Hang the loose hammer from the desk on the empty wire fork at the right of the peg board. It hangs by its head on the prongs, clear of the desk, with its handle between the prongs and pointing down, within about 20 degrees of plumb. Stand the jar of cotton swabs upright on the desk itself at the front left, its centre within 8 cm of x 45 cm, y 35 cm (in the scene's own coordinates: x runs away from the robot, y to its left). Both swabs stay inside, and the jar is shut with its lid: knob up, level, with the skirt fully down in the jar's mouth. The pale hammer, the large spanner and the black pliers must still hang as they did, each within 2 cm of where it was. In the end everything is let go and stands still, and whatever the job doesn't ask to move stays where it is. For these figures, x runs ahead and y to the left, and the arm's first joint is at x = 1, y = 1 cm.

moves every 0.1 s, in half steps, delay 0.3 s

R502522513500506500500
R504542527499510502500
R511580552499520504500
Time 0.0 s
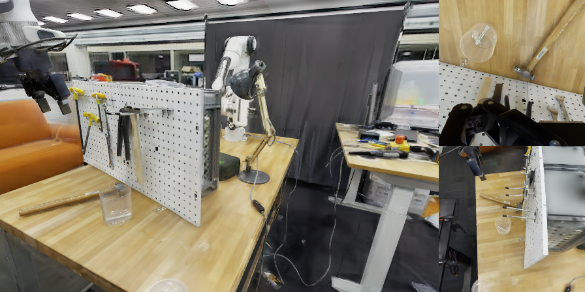C517 R388530402512598519409503542088e365422280

R518610573497528503500
R523632591496534505500
R521644605498536508500
R520650614498538508500
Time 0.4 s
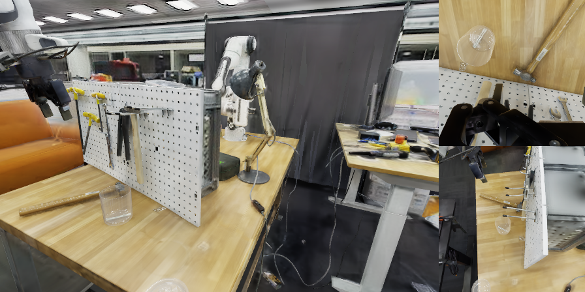C517 R388536404512598518412502547088e368422286

R520650616498538508500
R521650612498538508500
R520650607499538508500
R517638592500534506500
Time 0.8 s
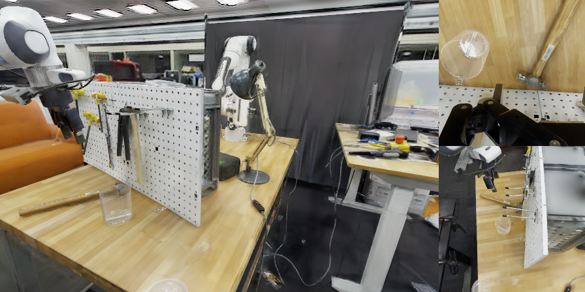C517 R391555414513598513421502561088e378427307

R512626580499530504500
R509596562499524502500
R509570551503520499500
R509538538503512497500
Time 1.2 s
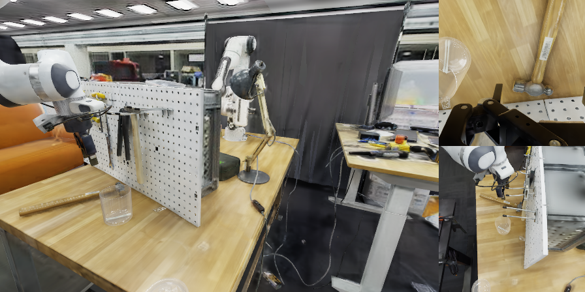C517 R393577425510599509433500575088e388438328

R510516528503508497500
R510502522503504497500
R511496518504502495500
R510496514
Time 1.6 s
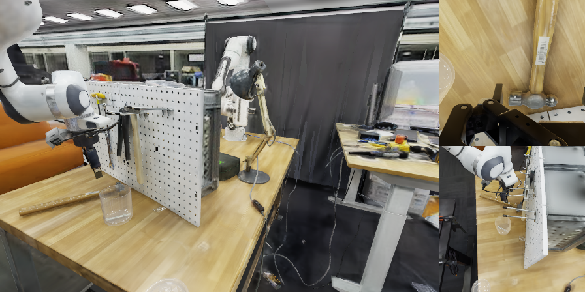C517 R393588430509599507440500580088e390446338

R509498511
R505500510
R502500507
R501502504
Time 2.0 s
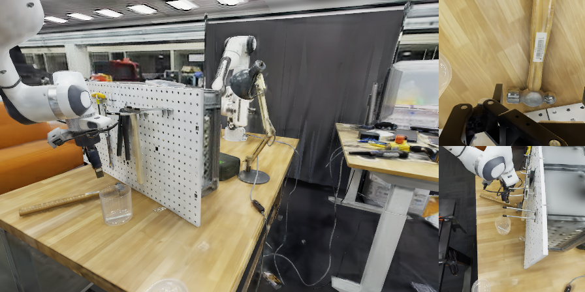C517 R394588431510599507441500580088e390447338

hold
hold
hold
hold
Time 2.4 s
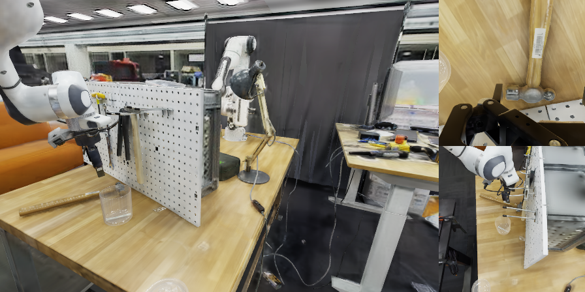C517 R394588432511599508441500581088e389447339

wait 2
R498522499499500502464
R494544500499500502464
R494566500500500500467
R493582502500500500478
R494580504500500500488
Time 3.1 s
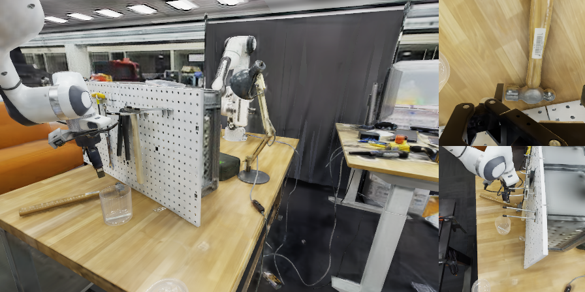C517 R394589432511599508441500581080e389448340

R496572507
R501556511
R505542512
R505530510
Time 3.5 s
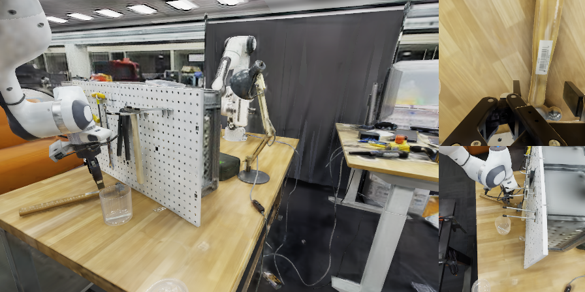C517 R393600432511599508441500581052e389454344

R504520508
R502512507
R501506504
R501502504
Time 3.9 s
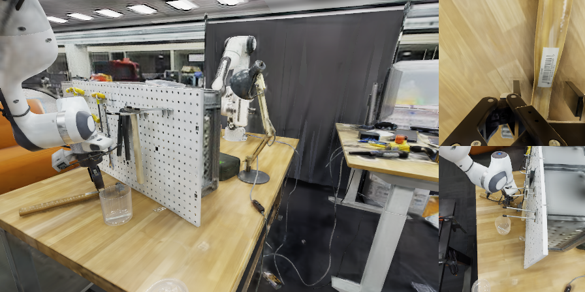C517 R393607432511599508441500580052e389459348

hold
R501500503500500500460
R502500501500500500460
R502500501500500500460
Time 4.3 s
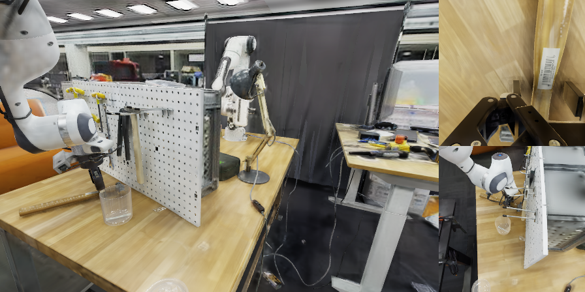C517 R393608433511599508441500580052e389460349

R500500500500500500461
R500500500500500500471
R500500500500500500476
R500500500500500500476
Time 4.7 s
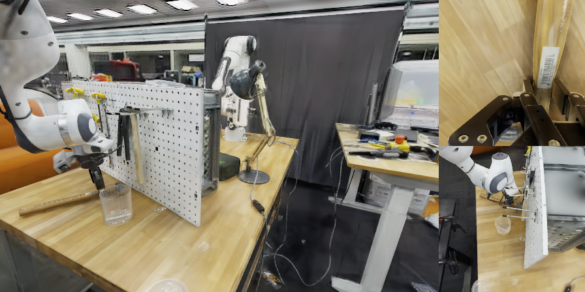C517 R393608433511599508441500581027e389460349

R500500500500500500476
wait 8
R490482480
R479464460501504498490
R467426426501506496490
R458390396501508496490
R479344388509506486490
R505314388516504476490
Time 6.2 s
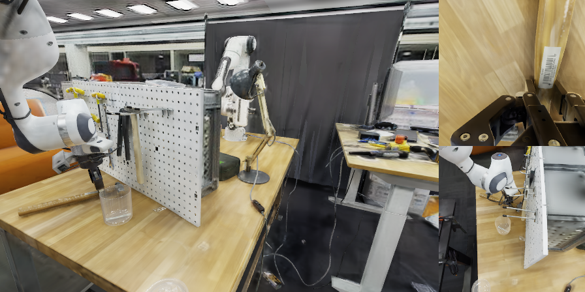C517 R392608432511599508441500581024e388459348

R529300390522502469490
R538298388523502468490
R541308385526506464490
R542320383527510461490
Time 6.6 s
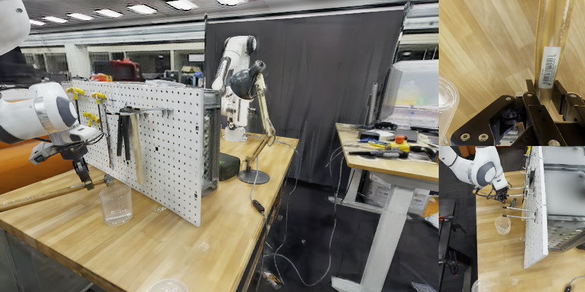C517 R390592422519597512443501582024e382445337

R544332377528514452490
R544338377530518447490
R549344381533520443490
R554348385535520442490
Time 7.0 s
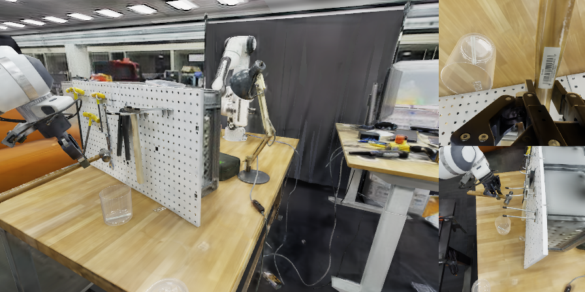C517 R396567411538589525444501583024e376429315

R565358395535516442490
R576368402535514442490
R583386419536504440490
R587398431534494440490
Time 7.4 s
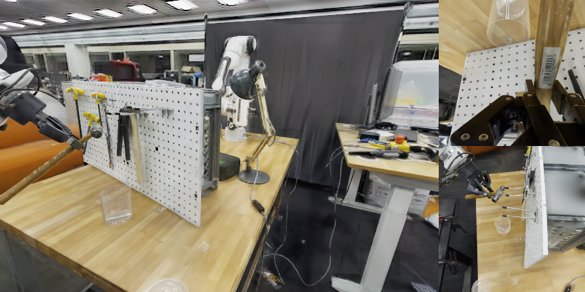C517 R403548398563571533452502588024e374423292

R590414443532488441490
R592424450531488443490
R580436461526490452490
R563446468519492460490
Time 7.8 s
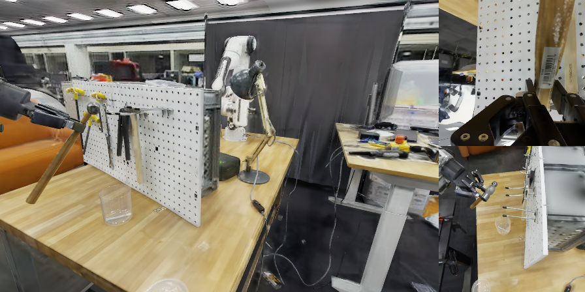C517 R413533389579544543452499588024e374422278

R541460476513496473490
R525468481506500481490
R516474482504502487490
R514476483502502488490
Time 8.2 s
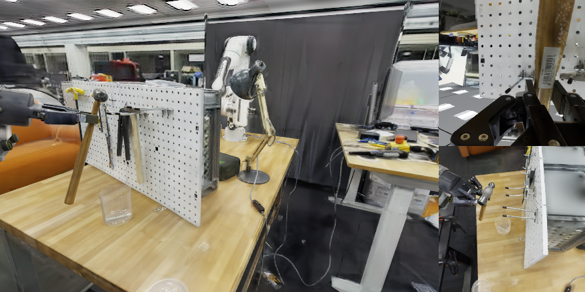C517 R424527386582521553446499584024e373422276

R514478483501502490490
R516478482501504490490
R514480483501502492490
R508484488500502494490
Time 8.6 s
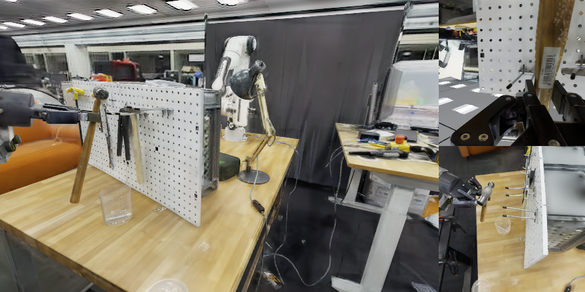C517 R424526386582518554446499584024e373422276

R502488492
R501494496
hold
hold
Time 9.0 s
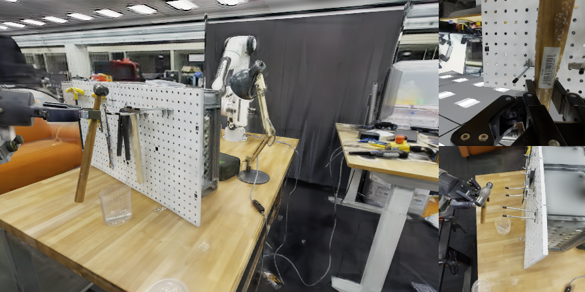C517 R426524384584514553447499585024e372422275

hold
hold
hold
R524510497500502494490
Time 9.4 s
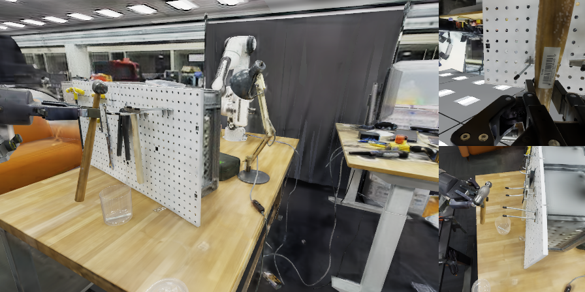C517 R426523383584514553447500584024e372422273

R546516494500502485490
R570526497501502477490
R584538502503502478490
R575542520503502484490
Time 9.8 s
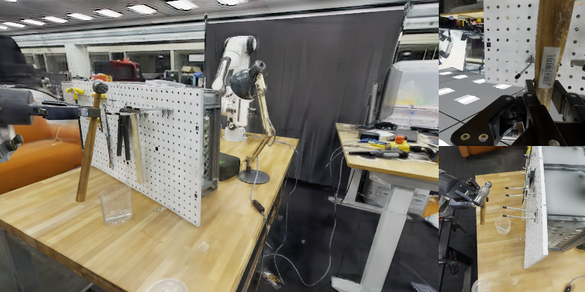C517 R428523383584512553447502585024e372422275

R565542540502500492490
R549532556
R542524560
R536520558
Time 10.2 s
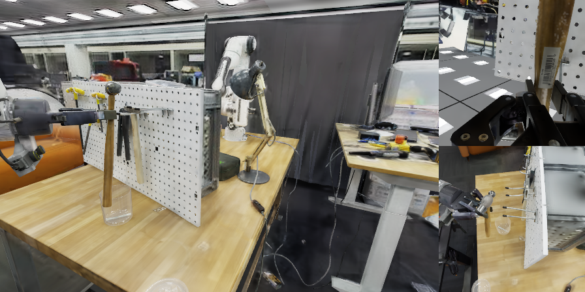C517 R438524381586501552448509585024e373422284

R533518553
R536522552
R538526552502500501490
R543534556503500497490
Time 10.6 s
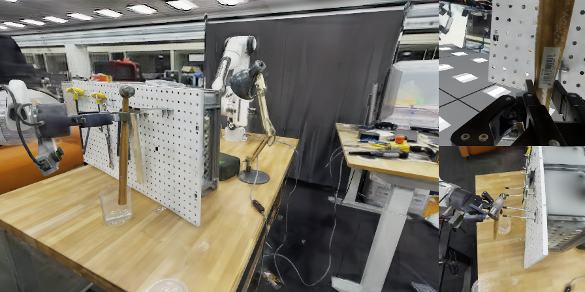C517 R443525388585500552448510585024e376423294

R548540560502500494490
R542546551502500492490
R535552543
R524548531
